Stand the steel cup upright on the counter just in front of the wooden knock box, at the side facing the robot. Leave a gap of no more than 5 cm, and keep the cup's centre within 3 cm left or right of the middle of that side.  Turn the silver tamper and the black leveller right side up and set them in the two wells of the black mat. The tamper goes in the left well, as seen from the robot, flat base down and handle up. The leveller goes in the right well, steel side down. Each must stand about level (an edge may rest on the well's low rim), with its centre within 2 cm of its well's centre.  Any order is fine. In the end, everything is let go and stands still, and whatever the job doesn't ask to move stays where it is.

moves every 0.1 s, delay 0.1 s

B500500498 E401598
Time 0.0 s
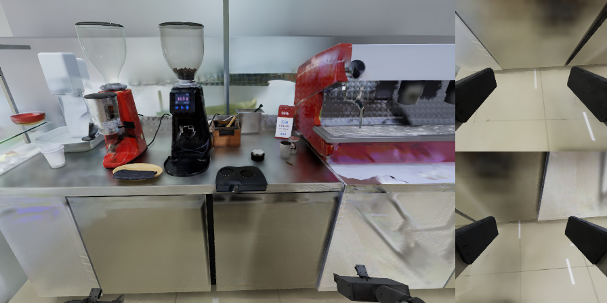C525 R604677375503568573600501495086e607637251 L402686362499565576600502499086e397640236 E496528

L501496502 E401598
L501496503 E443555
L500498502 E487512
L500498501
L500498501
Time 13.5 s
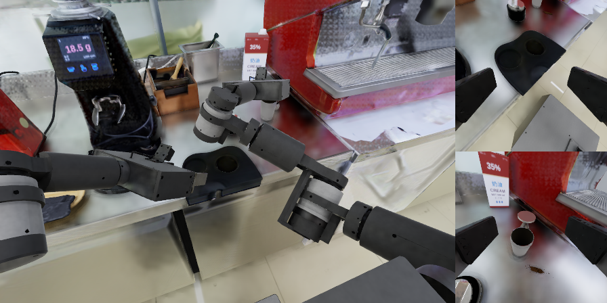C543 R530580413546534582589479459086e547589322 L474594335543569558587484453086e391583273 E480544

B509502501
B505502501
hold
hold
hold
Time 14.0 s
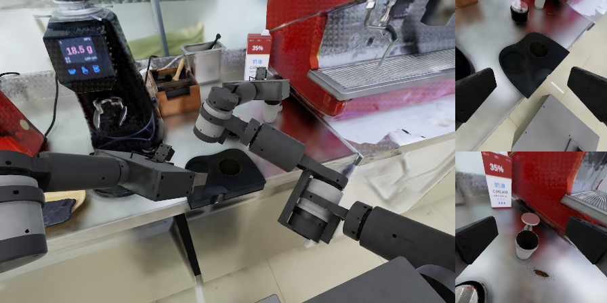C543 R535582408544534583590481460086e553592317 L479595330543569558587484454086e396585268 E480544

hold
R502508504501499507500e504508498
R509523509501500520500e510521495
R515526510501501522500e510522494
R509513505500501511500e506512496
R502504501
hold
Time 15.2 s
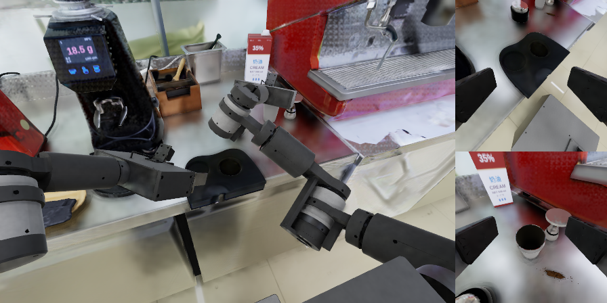C543 R539589411537543582591500459086e555596316 L479595330543569558587484454086e396585268 E480544

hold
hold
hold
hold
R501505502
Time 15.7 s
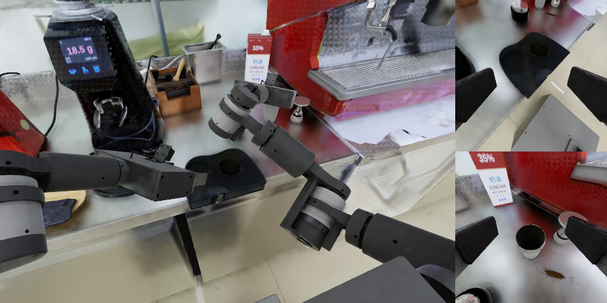C543 R539589411537543582591500459086e555597316 L479595330543569558587484454086e396585268 E480544

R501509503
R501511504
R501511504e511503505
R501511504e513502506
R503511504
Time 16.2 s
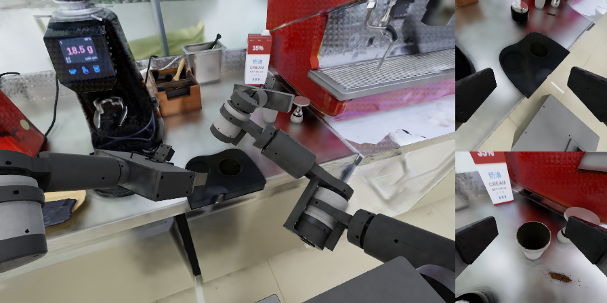C543 R539594413537543583591501459086e558598317 L479595330543569558587484454086e396585268 E480544

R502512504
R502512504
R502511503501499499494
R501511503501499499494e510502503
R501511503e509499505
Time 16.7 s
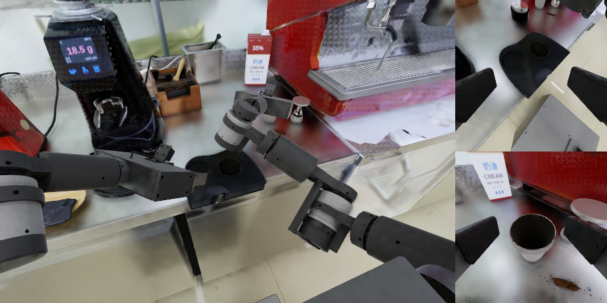C543 R539600415536542583592501460082e560600317 L479595330543569558587484454086e396585268 E480544

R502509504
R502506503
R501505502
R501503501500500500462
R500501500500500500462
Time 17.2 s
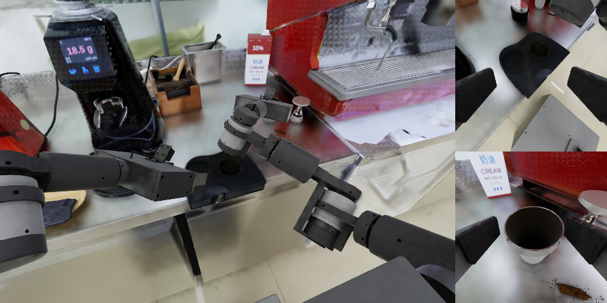C543 R540603416536542583592500460060e563600318 L479595330543569558587484454086e396585268 E480544

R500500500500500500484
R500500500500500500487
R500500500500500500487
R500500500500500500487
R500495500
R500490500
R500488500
